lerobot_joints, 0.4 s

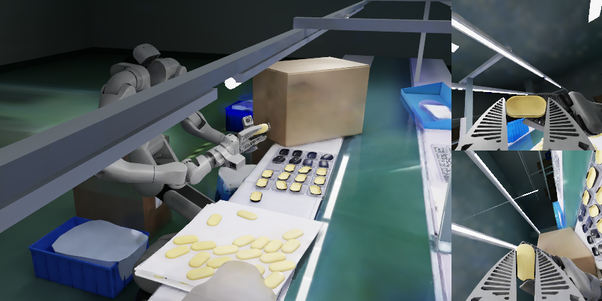R joints -85 -57 -31 -113 150 -27 21, 484 17 245, 52 81 28, -10 38 -92, 35. L joints 87 27 16 -87 -42 -42 -56, 478 38 252, 37 -80 48, -82 -52 -24, 80. Camera 971 -1660 803, -33 88 -34, 94 35 0
{"right_j1.pos": -84.6, "right_j2.pos": -57.2, "right_j3.pos": -31.1, "right_j4.pos": -113.3, "right_j5.pos": 150.0, "right_j6.pos": -26.5, "right_j7.pos": 20.8, "right_grip.pos": 29, "left_j1.pos": 87.0, "left_j2.pos": 27.4, "left_j3.pos": 15.6, "left_j4.pos": -87.1, "left_j5.pos": -41.5, "left_j6.pos": -41.7, "left_j7.pos": -56.1, "left_grip.pos": 66}

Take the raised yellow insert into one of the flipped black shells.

{"right_j1.pos": -84.4, "right_j2.pos": -57.3, "right_j3.pos": -31.0, "right_j4.pos": -112.6, "right_j5.pos": 150.1, "right_j6.pos": -27.1, "right_j7.pos": 21.0, "right_grip.pos": 45, "left_j1.pos": 87.1, "left_j2.pos": 27.3, "left_j3.pos": 15.6, "left_j4.pos": -86.9, "left_j5.pos": -41.5, "left_j6.pos": -41.8, "left_j7.pos": -56.1, "left_grip.pos": 56}
